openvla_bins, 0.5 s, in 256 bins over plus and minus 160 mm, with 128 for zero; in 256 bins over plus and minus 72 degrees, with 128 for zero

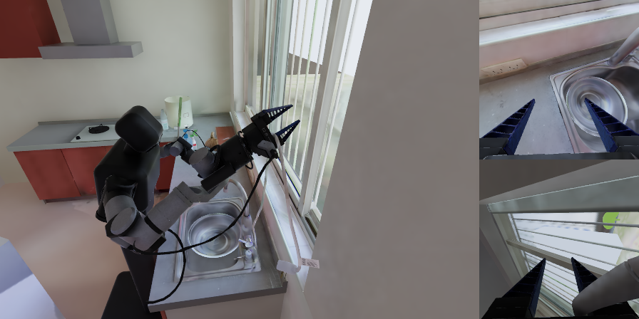R 152 -126 672, 84 -53 -12, 50 68 53, 53. L -164 99 1504, 78 59 19, -18 51 -84, 103. Camera 1048, 0 -86 -51

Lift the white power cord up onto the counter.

128 126 128 128 128 128 127 128 128 128 128 128 128 255
